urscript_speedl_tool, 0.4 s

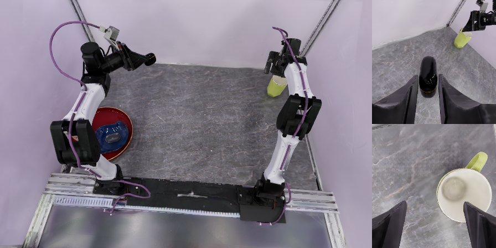R 446 762 736, 19 71 68, 96 1 -28, 71. L -165 582 642, 77 -1 64, 58 -40 -71, 22. Camera 919, 1 87 50, 100 -1 0

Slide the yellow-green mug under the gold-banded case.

speedl(in_tool([-0.003, 0.000, 0.002, 0.00, 0.00, 0.00]), a=5) # right
rq_move(38) # right
speedl(in_tool([-0.003, 0.001, 0.000, -0.01, -0.02, -0.02]), a=5) # left
rq_move(255) # left
